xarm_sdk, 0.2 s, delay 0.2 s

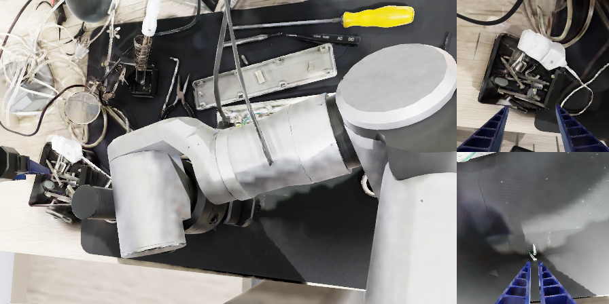R 158 37 43, 0 0 -100, -12 -99 0, 11. L 206 433 109, 0 -1 -100, 18 -98 1, 59. Camera 179 -209 696, 10 38 -92, 3 -92 -38
right.set_servo_cartesian([158.3, 36.6, 43.5, 179.9, 0.1, -6.8])
right.set_gripper_position(94)
left.set_servo_cartesian([205.8, 433.2, 108.8, 179.5, -0.1, 10.4])
left.set_gripper_position(486)

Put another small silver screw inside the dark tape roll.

right.set_servo_cartesian([158.8, 35.5, 30.9, 180.0, 0.1, -6.8])
right.set_gripper_position(96)
left.set_servo_cartesian([206.2, 433.5, 108.7, 179.5, 0.0, 10.3])
left.set_gripper_position(492)
